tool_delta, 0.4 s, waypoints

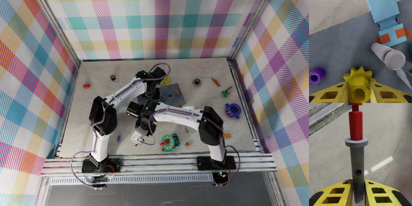R -63 854 306, -19 98 -9, -88 -12 47, 11. L -25 827 509, 2 97 26, 100 -1 -7, 22. Camera 959, -1 87 49, 100 1 0

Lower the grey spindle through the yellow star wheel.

R503500478497500499489 L500500500500500500478
